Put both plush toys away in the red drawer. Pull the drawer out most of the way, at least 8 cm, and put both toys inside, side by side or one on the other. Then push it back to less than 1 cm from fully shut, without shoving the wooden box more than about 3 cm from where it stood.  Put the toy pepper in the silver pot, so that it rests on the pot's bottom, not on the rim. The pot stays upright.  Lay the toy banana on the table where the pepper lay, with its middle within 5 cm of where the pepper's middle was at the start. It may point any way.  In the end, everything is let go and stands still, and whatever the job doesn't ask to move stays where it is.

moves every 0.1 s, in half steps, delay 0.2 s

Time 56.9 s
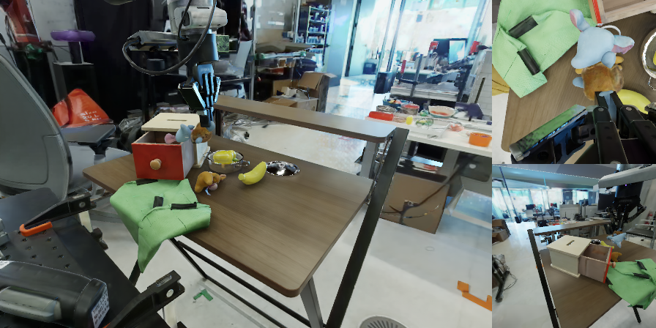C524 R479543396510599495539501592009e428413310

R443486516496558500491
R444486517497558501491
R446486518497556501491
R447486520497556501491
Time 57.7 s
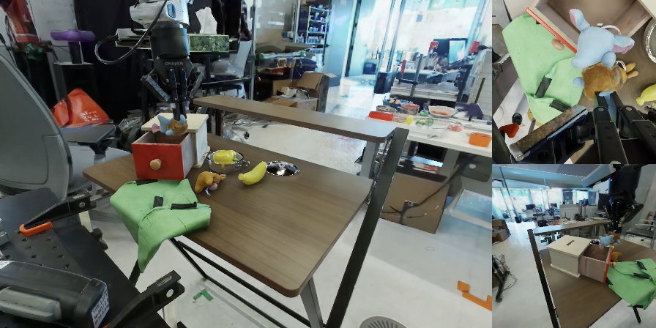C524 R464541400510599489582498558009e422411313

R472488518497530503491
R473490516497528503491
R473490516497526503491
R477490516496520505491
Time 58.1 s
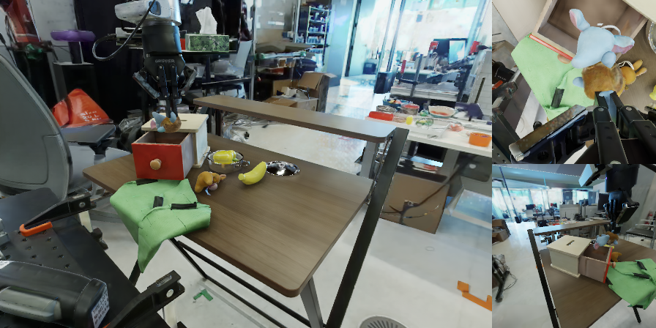C524 R460540401509599488590497544009e420411314

R477490516496518505491
R477488518496518505491
R479490517498516505491
R482492516498510505491
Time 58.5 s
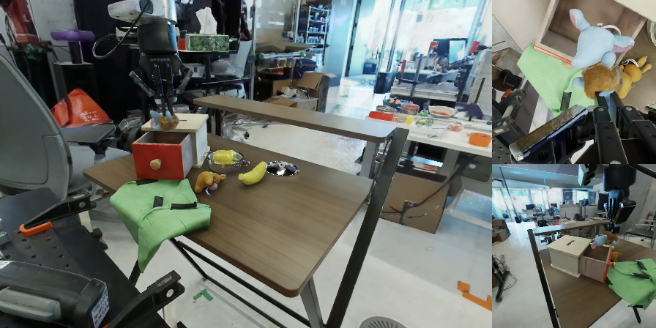C524 R458539402509599487593496536009e419411314

R487494514498506505491
R488494512498504505491
R490494513498504505491
R488494512498504505491
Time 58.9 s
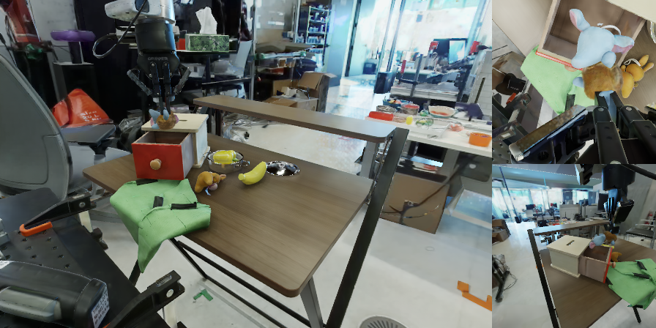C524 R457539402509599487594496533009e418411314

R491494511
R494498508
R499504506
R503506503
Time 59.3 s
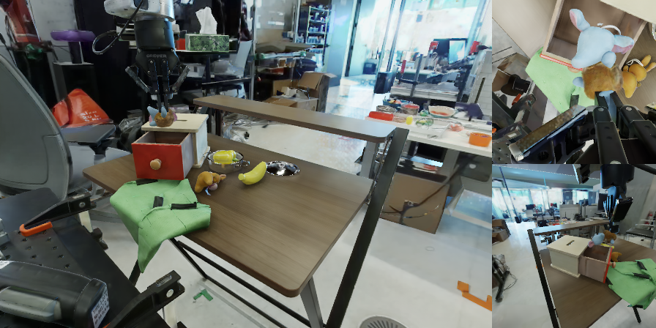C524 R456537403507599486595498531009e418411315

R504508502
R504506502
hold
hold
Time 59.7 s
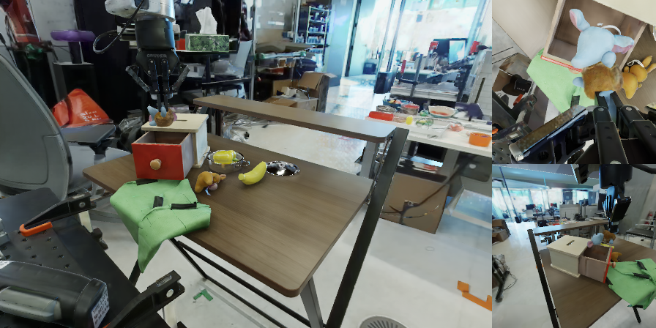C524 R456538403506599486595499531009e418412316

hold
hold
hold
hold
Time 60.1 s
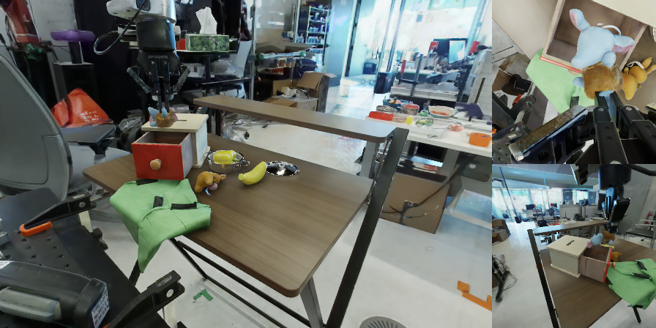C524 R456538404506599486595499531009e418412316

R499482482503496497491
R499466467508492492491
R500476470509492491491
R500492476509492491491
R501516487508494492491
R503536499506494492491
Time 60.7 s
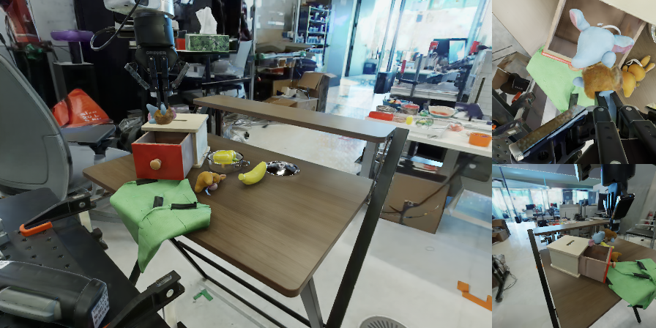C524 R456536402507599487594498533009e417410314

R504546506505496493491
R506552516503496493491
R506556520503498493491
R508556527503498493491
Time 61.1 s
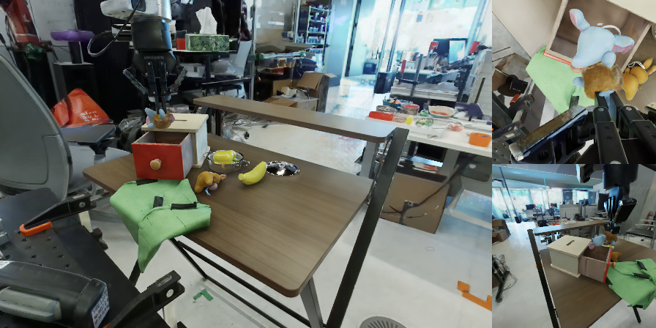C524 R455540402507599488594497534009e417411315

R510554533504498491491e495532541
R511554535504500491491e494534543
R508554536504500491491
R504554537505502493491
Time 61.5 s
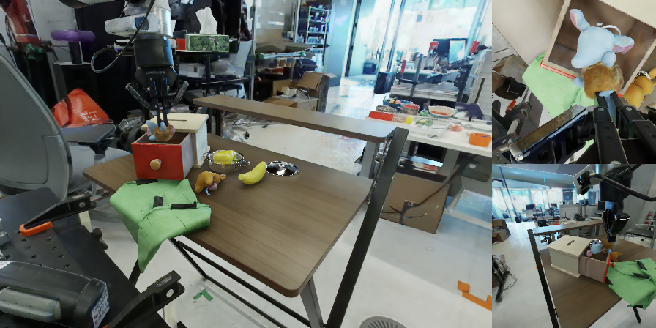C524 R455548404508599488593497536009e418415319

R504554535504502495491
R506554536504504495491
R507540529504504495491
R507536529506504496491e489528530
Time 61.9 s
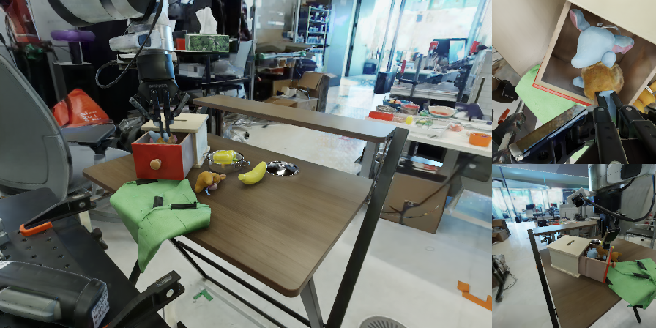C524 R455555407509599488593496537009e418419324

R506532527506502496491e485524528
R501530527506502496491
R500524524506500496491
R501524522
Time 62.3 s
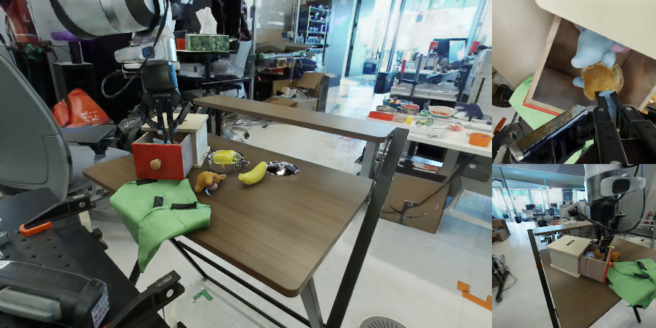C524 R455559410509599488593496535009e418423328

R503522519
R503524519
R503524519
R503522519
